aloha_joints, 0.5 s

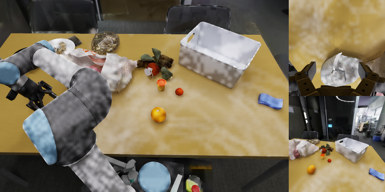R joints -122 -63 74 -76 -108 -34, 251 515 109, 5 -51 -86, 99 10 -1, 75. Camera -214 -2 852, 61 10 -78, 16 -99 -1
[-2.127, -1.098, 1.293, -1.330, -1.882, -0.592, 0.89]

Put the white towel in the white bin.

[-2.140, -1.116, 1.371, -1.395, -1.889, -0.604, 0.83]
